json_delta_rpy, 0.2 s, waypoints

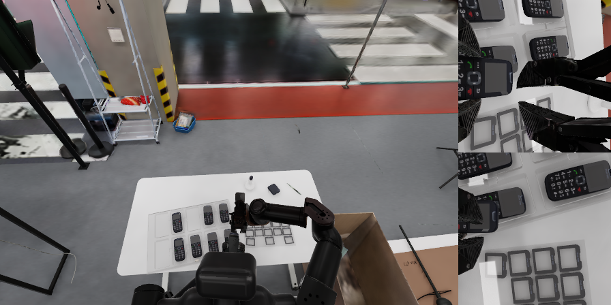R 393 -70 108, 2 -2 -100, -10 -100 2, 17. L 352 -45 62, 71 -7 -70, -10 -100 1, 54. Camera -55 1 1279, 65 -2 -76, -3 -100 1

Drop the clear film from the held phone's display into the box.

{"right": {"position": {"x": -1.0, "y": 0.1, "z": -3.6}, "rotation": {"roll": -0.3, "pitch": 0.3, "yaw": 0.4}}, "left": {"position": {"x": 0.0, "y": -0.1, "z": 0.2}, "rotation": {"roll": -0.1, "pitch": 0.0, "yaw": 0.0}, "grip": 0.32}}
